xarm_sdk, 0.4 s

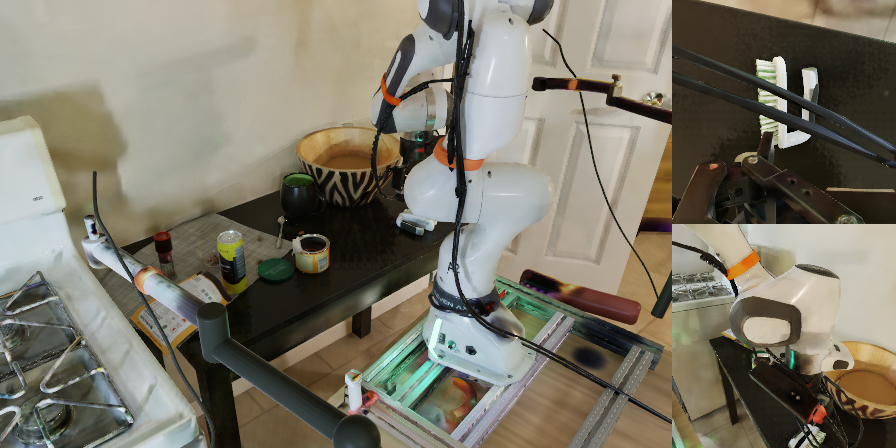R 331 -287 118, 0 -1 -100, -4 100 -1, 88. Camera -426 849 859, 57 -63 -52, -74 -67 0
arm.set_servo_cartesian([330.5, -287.4, 118.3, -179.3, 0.1, -177.5])
arm.set_gripper_position(850)

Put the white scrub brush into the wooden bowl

arm.set_servo_cartesian([337.8, -318.0, 77.1, -180.1, -0.2, -177.5])
arm.set_gripper_position(847)
